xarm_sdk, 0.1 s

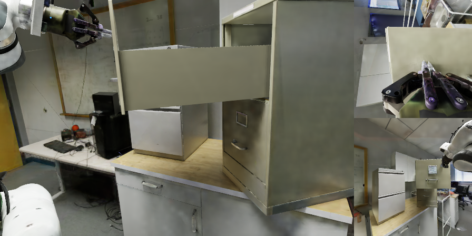R 287 -28 675, 70 -66 -27, -19 20 -96, 0. Camera -181 -571 569, 81 54 -23, 54 -84 -6
arm.set_servo_cartesian([286.7, -28.3, 675.1, -105.9, 0.6, -133.5])
arm.set_gripper_position(0)

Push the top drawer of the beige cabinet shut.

arm.set_servo_cartesian([348.6, -86.3, 671.8, -105.9, 0.0, -133.8])
